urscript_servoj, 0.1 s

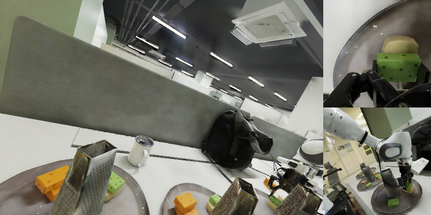R joints -64 51 30 -99 -19 133 -122, 511 -348 38, -3 23 -97, -100 -7 1, 61. Camera 312 513 346, 88 -45 -16, -37 -86 36
servoj([-1.1253, 0.8947, 0.5274, -1.7242, -0.3297, 2.3248, -2.1327])
rq_move(81)

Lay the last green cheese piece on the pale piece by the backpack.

servoj([-1.1320, 0.8867, 0.5260, -1.7458, -0.3345, 2.3478, -2.1501])
rq_move(198)
